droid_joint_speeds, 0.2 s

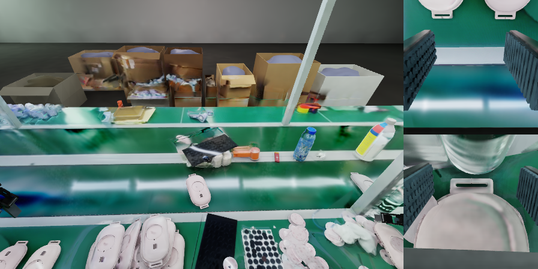R joints -40 -21 -93 122 22 -26, 458 -743 49, 51 -10 -85, -19 -98 0, 62. L joints -11 -7 -96 90 -101 -1, 389 608 209, -1 0 -100, -3 100 0, 51. Torso joints 243. Base. Camera 108 0 736, 79 0 -61, 0 -100 1

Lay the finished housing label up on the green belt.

[-0.02, 0.03, 0.02, 0.01, -0.03, 0.00, 0.27, 0.00, 0.00, 0.00, 0.00, 0.00, 0.00, 0.38, 0.000, 0.000, 0.000, 0.00]
